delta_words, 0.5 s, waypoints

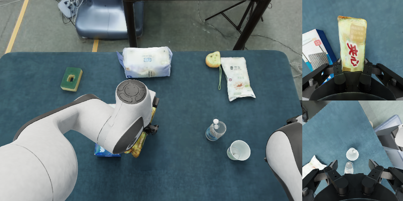R 349 607 112, 0 100 1, -55 1 -84, 85. L -49 755 204, 0 100 0, 94 0 -34, 51. Camera 868, -1 92 39, 100 1 0

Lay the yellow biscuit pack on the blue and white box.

R right 0 open 1 L left 98 down 5 away 17 ccw 15 close 1
